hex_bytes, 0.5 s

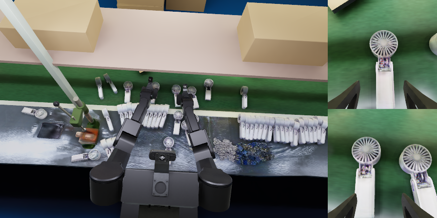R 156 1176 722, -4 70 71, 100 0 6, 57. L -62 1164 759, 13 74 67, 98 -1 -18, 57. Camera 1268, 2 88 47, 100 -2 0

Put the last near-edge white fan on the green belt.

8008008008008008006BA7DD7B778381088180E6AF
